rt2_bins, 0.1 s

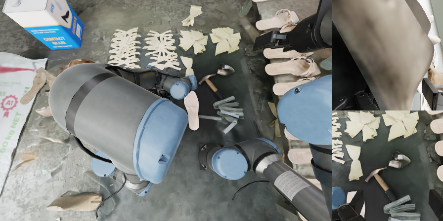R 379 -317 410, 46 -2 -89, -4 -100 0, 88. L 349 155 48, -9 91 -41, 28 42 86, 66. Camera 88 -3 751, 23 2 -97, 2 -100 -2

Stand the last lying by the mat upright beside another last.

0 128 128 128 128 128 128 0 128 124 129 128 128 128 27
